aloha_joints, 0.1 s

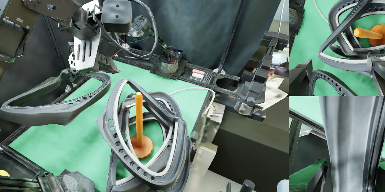R joints -32 38 -45 -3 79 -161, 327 43 171, 20 21 -96, -64 77 3, 44. L joints -21 -25 -21 2 93 49, -89 203 487, -21 -63 -75, -41 75 -52, 67. Camera -335 523 723, 34 -65 -68, -89 -47 1
[-0.374, -0.437, -0.360, 0.033, 1.629, 0.848, 0.89, -0.565, 0.663, -0.784, -0.045, 1.384, -2.809, 0.58]

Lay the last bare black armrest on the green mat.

[-0.374, -0.437, -0.360, 0.033, 1.629, 0.848, 0.90, -0.535, 0.709, -0.761, -0.112, 1.379, -2.729, 0.00]
